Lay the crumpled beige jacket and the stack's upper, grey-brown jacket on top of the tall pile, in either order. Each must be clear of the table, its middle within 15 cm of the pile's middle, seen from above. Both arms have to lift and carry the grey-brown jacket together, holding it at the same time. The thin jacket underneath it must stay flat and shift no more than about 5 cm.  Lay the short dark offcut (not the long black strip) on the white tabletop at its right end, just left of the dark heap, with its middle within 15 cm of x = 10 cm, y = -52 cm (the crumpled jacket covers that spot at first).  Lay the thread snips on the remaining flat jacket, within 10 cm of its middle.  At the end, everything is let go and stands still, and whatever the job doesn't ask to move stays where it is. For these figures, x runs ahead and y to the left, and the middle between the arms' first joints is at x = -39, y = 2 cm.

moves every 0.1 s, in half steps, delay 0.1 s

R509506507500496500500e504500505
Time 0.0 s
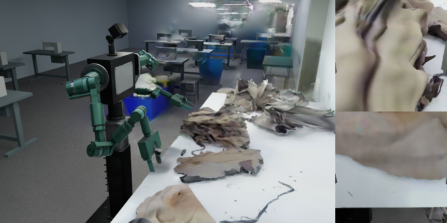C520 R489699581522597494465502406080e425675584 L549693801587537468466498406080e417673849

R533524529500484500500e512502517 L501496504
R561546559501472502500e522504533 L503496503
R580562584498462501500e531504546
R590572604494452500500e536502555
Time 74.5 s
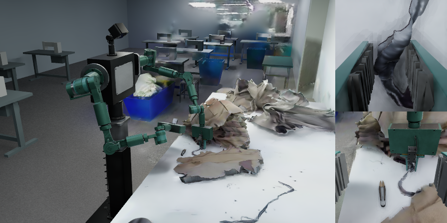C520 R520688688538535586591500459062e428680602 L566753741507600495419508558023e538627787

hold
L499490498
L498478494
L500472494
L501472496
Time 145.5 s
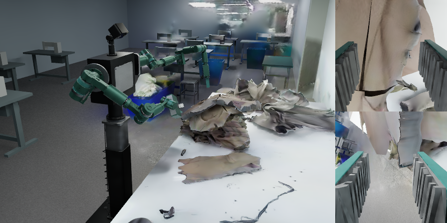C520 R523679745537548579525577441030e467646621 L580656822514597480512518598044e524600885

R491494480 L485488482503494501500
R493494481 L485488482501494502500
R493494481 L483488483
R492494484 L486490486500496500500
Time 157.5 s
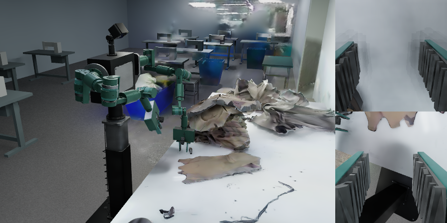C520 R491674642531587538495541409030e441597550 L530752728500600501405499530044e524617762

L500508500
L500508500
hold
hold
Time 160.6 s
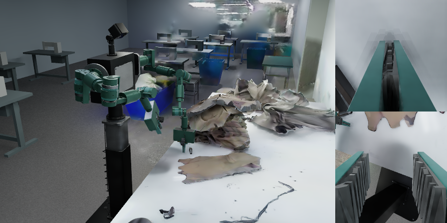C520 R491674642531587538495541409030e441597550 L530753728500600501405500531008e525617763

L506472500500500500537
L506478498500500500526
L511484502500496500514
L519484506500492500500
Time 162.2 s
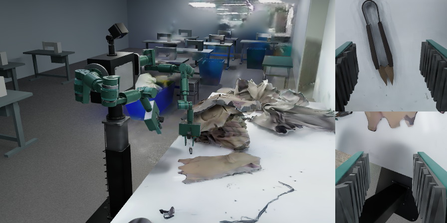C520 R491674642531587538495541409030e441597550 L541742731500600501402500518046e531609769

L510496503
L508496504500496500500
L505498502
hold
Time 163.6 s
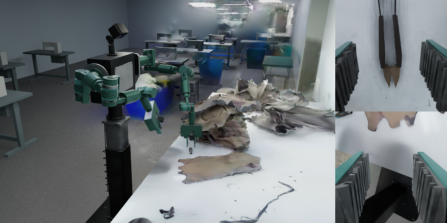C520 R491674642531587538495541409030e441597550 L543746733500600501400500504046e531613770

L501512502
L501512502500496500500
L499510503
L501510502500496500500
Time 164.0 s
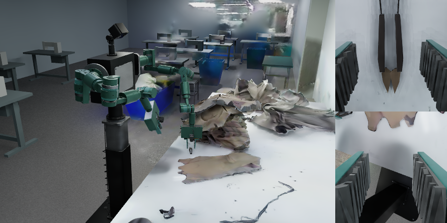C520 R491674642531587538495541409030e441597550 L543748733500600501400500502046e531615770

L500506500
L498506501
L500508500
L500510500
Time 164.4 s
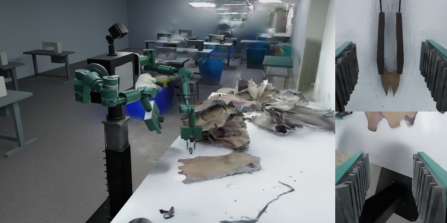C520 R491674642531587538495541409030e441597550 L544750733500600501400500500046e530617770

L500510500
L499510498
L498510501
L498510501
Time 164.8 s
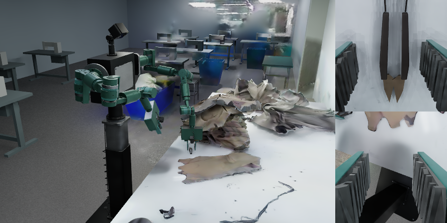C520 R491674642531587538495541409030e441597550 L544752734500600501400500499046e530619770

L500508500
L500504500
hold
hold
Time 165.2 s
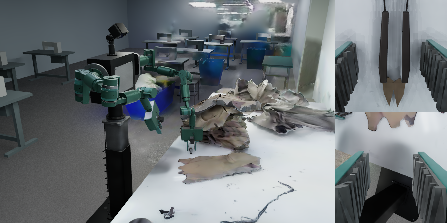C520 R491674642531587538495541409030e441597550 L544753734500600501400500499046e530620770

hold
L498500501500500500495
L500500500500500500495
L499500498500500500492
L500500500500500500492
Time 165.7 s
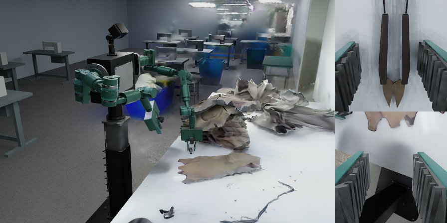C520 R491674642531587538495541409030e441597550 L544753733500600501400500500039e530620770

L500500500500500500492
L500500500500500500492
L500500500500500500492
L500500500500500500492
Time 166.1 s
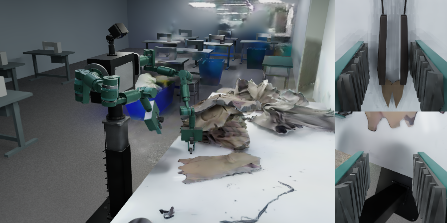C520 R491674642531587538495541409030e441597550 L544753733500600501400500500026e530620770

L500500500500500500492
L500500500500500500492
L500500500500500500492
L500500500500500500492
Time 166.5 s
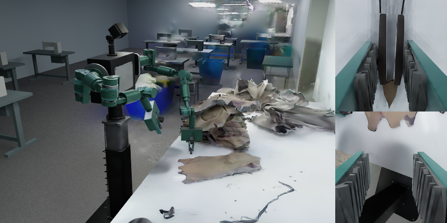C520 R491674642531587538495541409030e441597550 L544753733500600501400500499016e530620770

L500500500500500500493
L500500500500500500493
L500500500500500500495
L500500500500500500495
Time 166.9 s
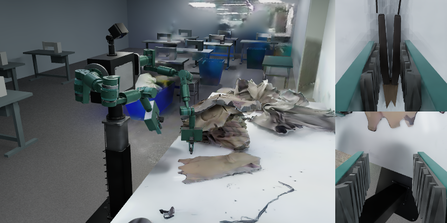C520 R491674642531587538495541409030e441597550 L544753733500600501400500499015e530620770

L500500500500500500506
hold
hold
hold
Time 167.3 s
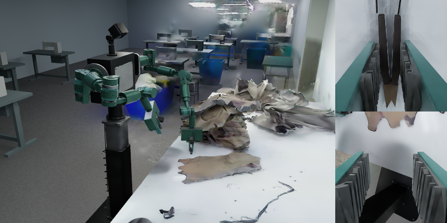C520 R491674642531587538495541409030e441597550 L544753733500600501400500499015e530620770

L500488500
L499476498
L501472497
L502476499
L502476495
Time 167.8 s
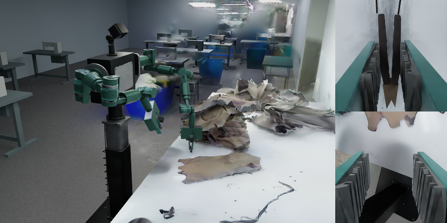C520 R491674642531587538495541409030e441597550 L544748732500600500400500500015e530615769

L501476491
L499474490
L499474490
L500472489
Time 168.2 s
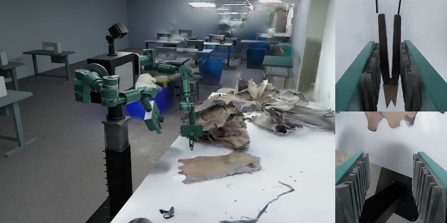C520 R491674642531587538495541409030e441597550 L544743731500600501400500500015e531611769

L501472491
L500482494
L499482492
L499476490
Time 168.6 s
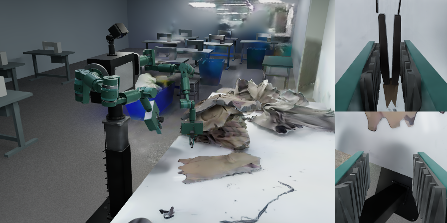C520 R491674642531587538495541409030e441597550 L544738730500600501400500500015e531607768

L500474489
L499480492
L499492496
hold
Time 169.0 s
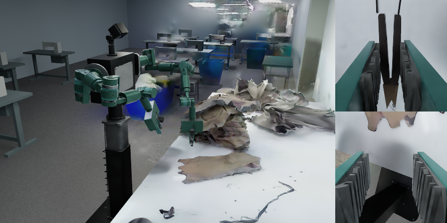C520 R491674642531587538495541409030e441597550 L544735728501600500400501500015e530604768

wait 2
L518506496498502494500e497504497
L560518479495512479500e485516482
L603526455491526463500e468532463
L620522426487540451500e454544453
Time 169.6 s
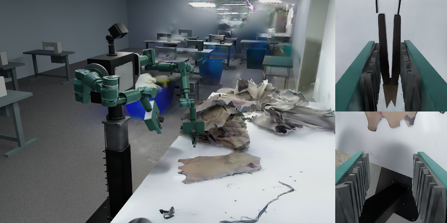C520 R491674642531587538495541409030e441597550 L555738723515599496401515508015e526608764

L608508398486552448500e444550450
L577492375487562451500e439550452
L535484369491564461500e441546459
L500484390493554473500e451534470
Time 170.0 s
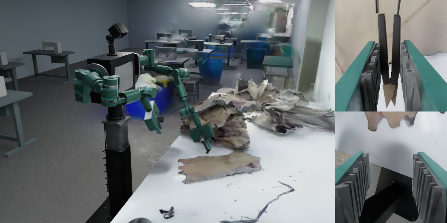C520 R491674642531587538495541409030e441597550 L573736696543585470428552546015e515617754

L489492432497534484500e471520483
L492498477501514496500e489508493
L497500497
hold
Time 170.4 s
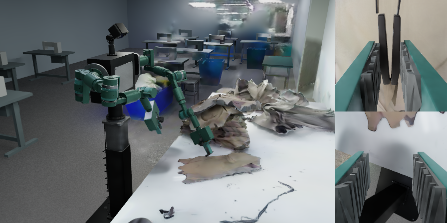C520 R491674642531587538495541409030e441597550 L572736690543583465436555553015e510621751

hold
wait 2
L500510500499500496500
L502518499
L497520497497502497500
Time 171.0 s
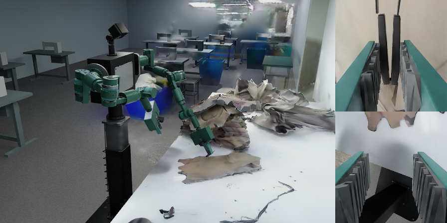C520 R491674642531587538495541409030e441597550 L572738689544582464437557553015e508623750

L498520501e468528488
L497516499499500496500
L500514500497500497500e472526493
L497512499
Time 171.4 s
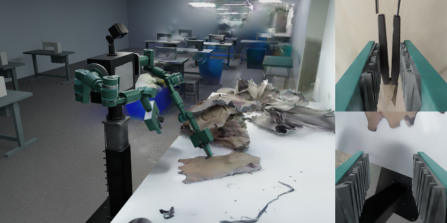C520 R491674642531587538495541409030e441597550 L573741690546580463438559551015e503628749

L497510499499500498500
L501510502
L498512501499500498500
L500510500497500497500
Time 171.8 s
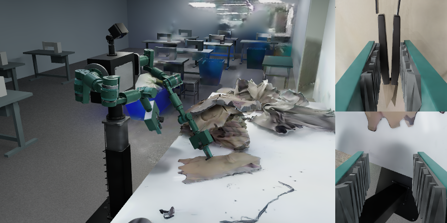C520 R491674642531587538495541409030e441597550 L572743690547580462439561551015e501632749

L500510500
L497510499
L498510501499500498500
L501510502
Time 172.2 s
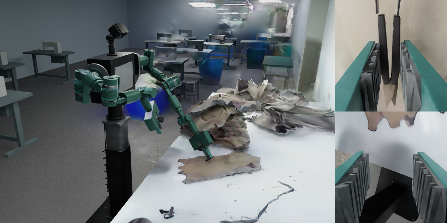C520 R491674642531587538495541409030e441597550 L573745690548578461440562550015e498636749

L500510500499500498500
L501510502497500497500
L498510501
L497510499e502510506
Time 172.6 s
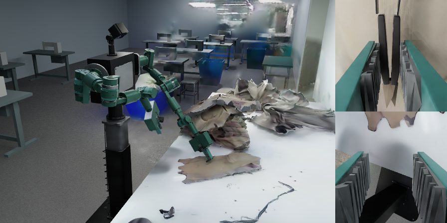C520 R491674642531587538495541409030e441597550 L573747690550577460441564549015e496639750

L500506500
hold
hold
hold
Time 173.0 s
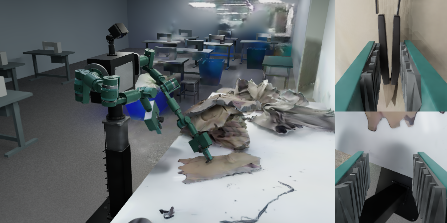C520 R491674642531587538495541409030e441597550 L572747689550577459441564548015e496640751

hold
L500500500500500500515
L500500500500500500515
L500500500500500500509
hold
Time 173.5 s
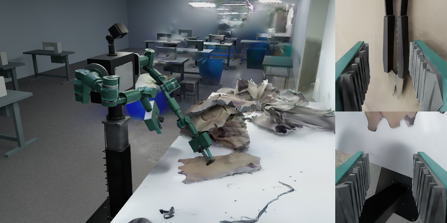C520 R491674642531587538495541409030e441597550 L572747689550577459441564548029e496640751

hold
hold
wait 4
L494490506503500503500
L489482510506500506500
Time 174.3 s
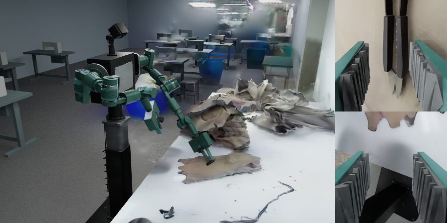C520 R491674642531587538495541409030e441597550 L572747690549578460440563549029e497638750

L488476508507500508500
L489476504505500507500
L491476505505500507500
L486476503505500507500
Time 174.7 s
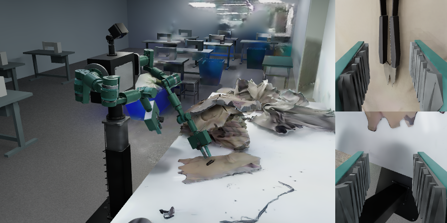C520 R491674642531587538495541409030e441597550 L569743692544582464436557552029e501628748

L488474502506500506500
L488474502507500508500e552450520
L491472503507500508500
L489476504505498507500
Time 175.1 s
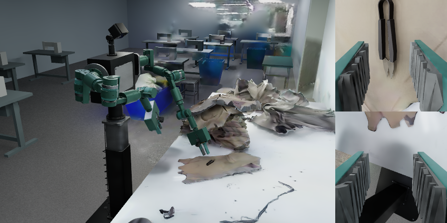C520 R491674642531587538495541409030e441597550 L565738692539586468434550555029e510618751

L490478501505500507500
L489476498505500507500e546484535
L489474498505498507500
L490474495505500507500
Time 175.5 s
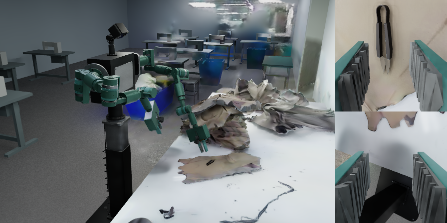C520 R491674642531587538495541409030e441597550 L563733692535589472432545558029e517613756

L489476498506498506500
L488476496505498507500
L490482497504500505500
L491482499504500505500
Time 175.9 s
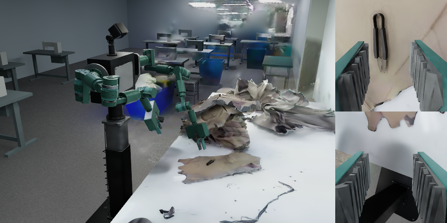C520 R491674642531587538495541409030e441597550 L559729692530592476430539560029e521611758

L486478496505500507500
L488476496505498507500
L488476496505498507500
L486476496506500506500
